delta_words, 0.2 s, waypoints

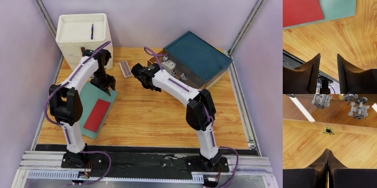R 96 812 537, 49 66 57, 74 3 -67, 0. L -173 828 504, 0 100 0, 53 0 85, 32. Camera 957, -1 86 51, 100 1 0

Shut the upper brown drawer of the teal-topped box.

R right 1 down 8 away 2 tipaway 1 cw 1 tipright 3 L right 0 close 1
